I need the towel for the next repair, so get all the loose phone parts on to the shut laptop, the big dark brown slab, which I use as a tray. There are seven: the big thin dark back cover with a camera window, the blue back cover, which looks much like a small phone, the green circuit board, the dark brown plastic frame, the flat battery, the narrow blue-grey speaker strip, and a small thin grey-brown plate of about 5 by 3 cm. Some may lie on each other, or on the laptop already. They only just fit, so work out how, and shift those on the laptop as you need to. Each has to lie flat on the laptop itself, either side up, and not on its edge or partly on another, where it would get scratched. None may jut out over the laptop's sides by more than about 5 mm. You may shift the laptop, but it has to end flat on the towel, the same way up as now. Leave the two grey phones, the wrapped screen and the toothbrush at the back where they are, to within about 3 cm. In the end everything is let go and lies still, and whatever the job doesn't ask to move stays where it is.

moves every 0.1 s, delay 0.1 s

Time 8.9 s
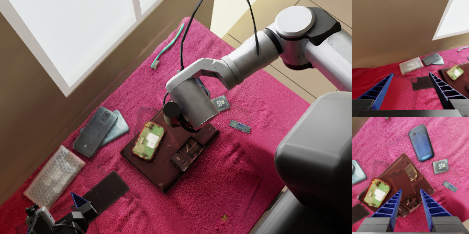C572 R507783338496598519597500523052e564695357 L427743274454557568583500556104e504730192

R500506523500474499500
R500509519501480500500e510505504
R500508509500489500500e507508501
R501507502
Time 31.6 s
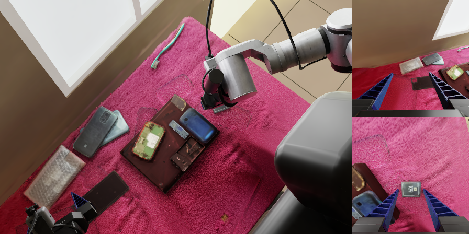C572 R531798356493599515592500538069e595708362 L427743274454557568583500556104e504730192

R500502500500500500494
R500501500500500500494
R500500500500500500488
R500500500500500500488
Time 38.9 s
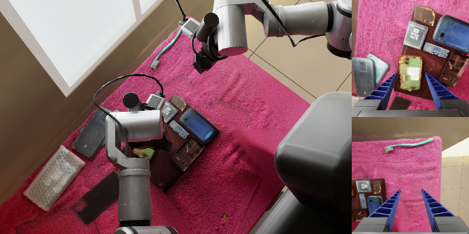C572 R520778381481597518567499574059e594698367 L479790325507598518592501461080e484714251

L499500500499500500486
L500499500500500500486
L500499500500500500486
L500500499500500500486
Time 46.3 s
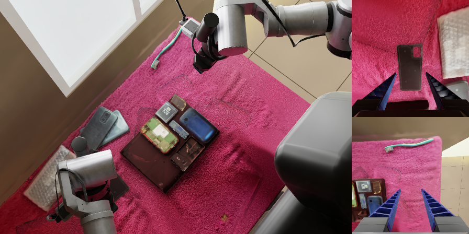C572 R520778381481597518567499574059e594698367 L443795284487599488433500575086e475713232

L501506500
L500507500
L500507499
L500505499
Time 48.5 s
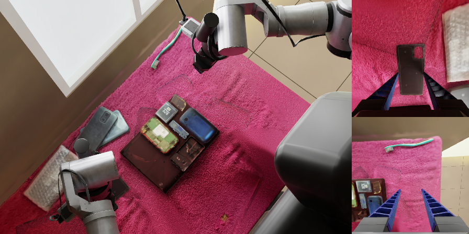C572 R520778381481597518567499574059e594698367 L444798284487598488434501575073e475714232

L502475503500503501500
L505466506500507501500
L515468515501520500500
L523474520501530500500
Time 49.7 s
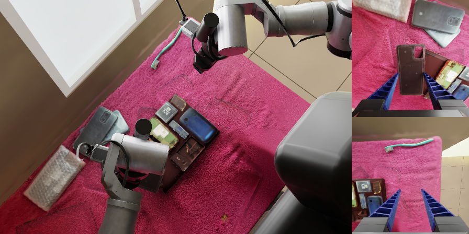C572 R520778381481597518567499574059e594698367 L470782301483598507536500593073e472708234

L525504518501527500500
L519507513501521500500
L509507507500510500500
L502506503
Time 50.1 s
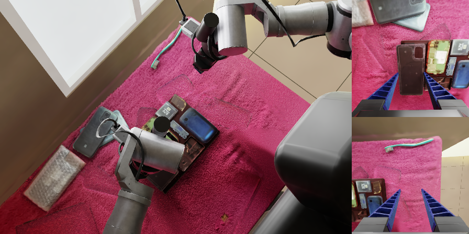C572 R520778381481597518567499574059e594698367 L480784307487598513566499575073e473708237

L499503502
L500500501
hold
hold
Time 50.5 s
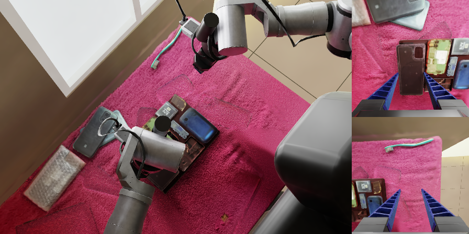C572 R520778381481597518567499574059e594698367 L480786308487598513567500574073e473708238

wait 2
L500502501
L500504501
L500507501
L500509500
L500510499
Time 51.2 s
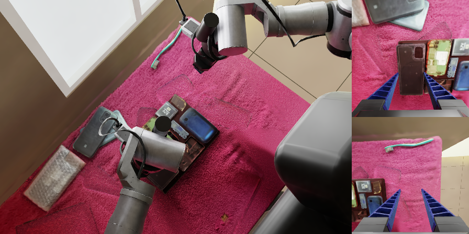C572 R520778381481597518567499574059e594698367 L480787308486598513567500574073e474709238

L501510499
L501507499
L501504500
L500502500500500500514
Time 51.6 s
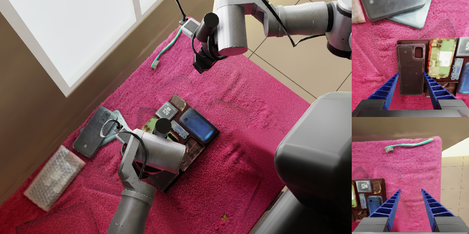C572 R520778381481597518567499574059e594698367 L480790308486598513567500574073e474710238

L500501500500500500505
hold
hold
hold
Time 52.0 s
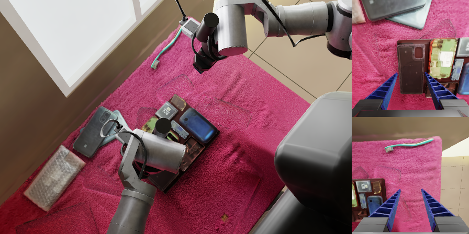C572 R520778381481597518567499574059e594698367 L480790308486598513567500574079e474710238

hold
L500497500
L500493500
L500487500
L499483501
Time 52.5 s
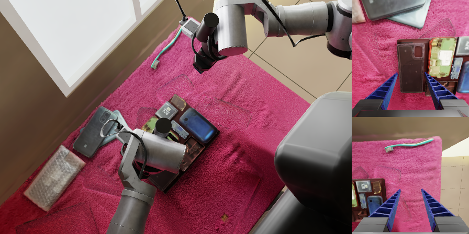C572 R520778381481597518567499574059e594698367 L480789308487598513567500574079e474709238

L495475496
L490468491501500501500
L474473475502500502500
L464481460503500503500
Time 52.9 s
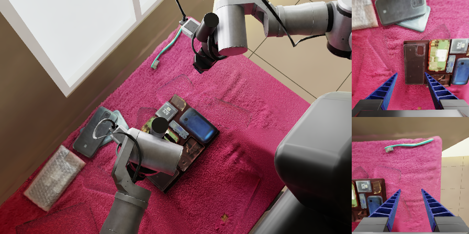C572 R520778381481597518567499574059e594698367 L477779304486598513567500574079e470705233

L458493450502499503500
L460498451502500503500
L467505460
L476508469501500501500e505498466
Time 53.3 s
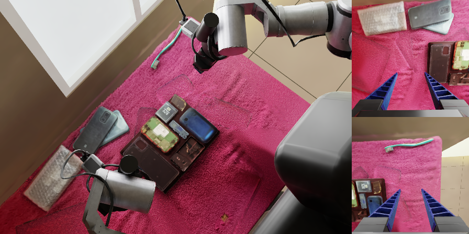C572 R520778381481597518567499574059e594698367 L460776285481597516567500574079e466699213

L489506484e505503481
L496502495
L500499502
L500498501
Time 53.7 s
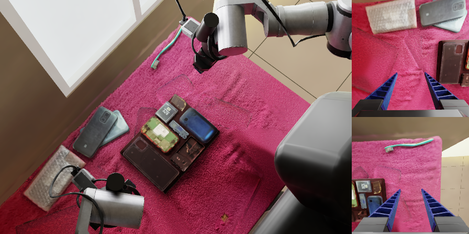C572 R520778381481597518567499574059e594698367 L455779279481597517567500574079e467698206

L499498501
L499499501
hold
hold
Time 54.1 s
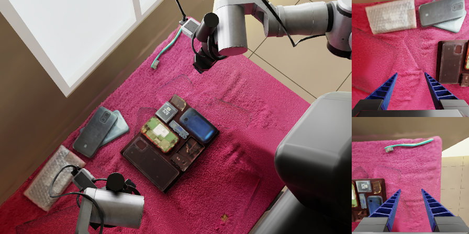C572 R520778381481597518567499574059e594698367 L456778279481597517567500574079e467698206

hold
hold
hold
hold
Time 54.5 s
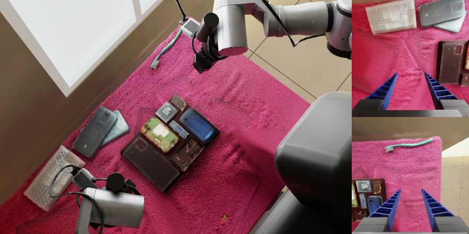C572 R520778381481597518567499574059e594698367 L455778279481597517567500574079e467698206

hold
hold
hold
hold
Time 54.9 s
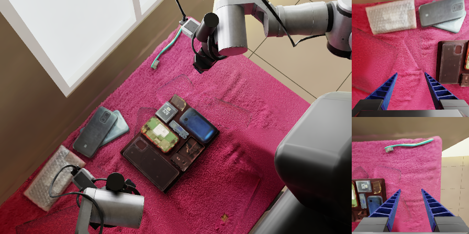C572 R520778381481597518567499574059e594698367 L455778280481597517567500574079e467698206

done
